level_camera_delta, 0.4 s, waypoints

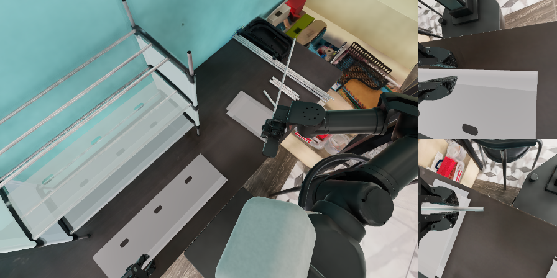R 269 915 339, 8 99 10, -94 4 33, 9. L -239 979 -167, 9 96 27, -71 -13 69, 16. Camera 996, 0 94 34, 100 0 0

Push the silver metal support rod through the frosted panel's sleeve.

R483503483501506501491 L494499496500500500484
